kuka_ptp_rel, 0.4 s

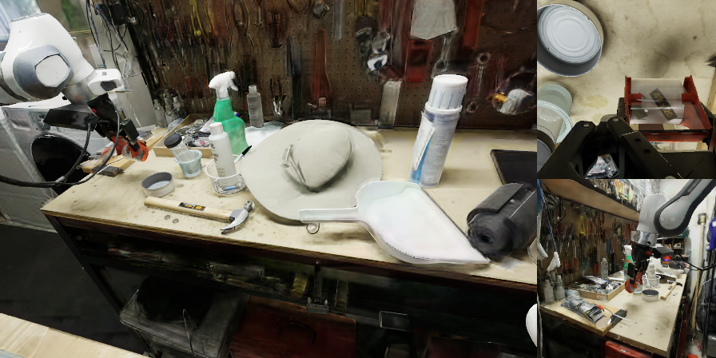R joints -3 -2 2 -140 -6 154 10, 545 -13 114, 25 -4 -97, 13 99 -1, 59. Camera -14 -625 449, 78 28 -56, 28 -96 -9

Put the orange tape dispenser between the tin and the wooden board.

PTP_REL {A1 0.02, A2 7.93, A3 0.63, A4 4.92, A5 0.35, A6 2.96, A7 -4.52}
GRIP(18.9)
